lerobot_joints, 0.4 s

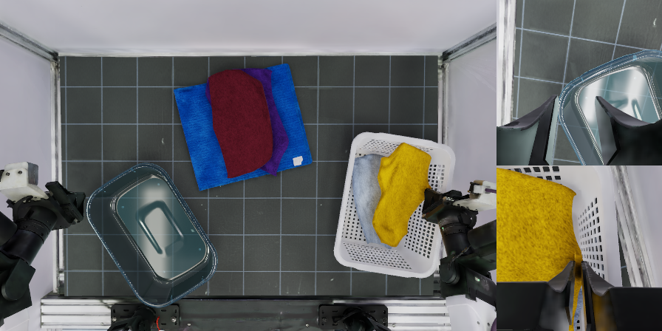R joints -27 90 53 -4 -10 -9, 378 -473 100, 74 -19 -64, -24 -97 1, 9. L joints 16 90 82 -45 4 5, 379 405 192, 59 9 -80, 17 -99 1, 42. Camera 462 1 807, -2 0 -100, 0 -100 0
{"right_j1.pos": -27.0, "right_j2.pos": 89.5, "right_j3.pos": 52.7, "right_j4.pos": -3.6, "right_j5.pos": -9.7, "right_j6.pos": -8.5, "right_grip.pos": 11, "left_j1.pos": 16.0, "left_j2.pos": 89.7, "left_j3.pos": 82.3, "left_j4.pos": -45.4, "left_j5.pos": 4.0, "left_j6.pos": 5.0, "left_grip.pos": 48}

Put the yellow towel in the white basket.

{"right_j1.pos": -29.3, "right_j2.pos": 93.6, "right_j3.pos": 54.2, "right_j4.pos": -5.4, "right_j5.pos": -11.4, "right_j6.pos": -10.5, "right_grip.pos": 0, "left_j1.pos": 16.0, "left_j2.pos": 89.7, "left_j3.pos": 82.3, "left_j4.pos": -45.4, "left_j5.pos": 4.0, "left_j6.pos": 5.0, "left_grip.pos": 50}
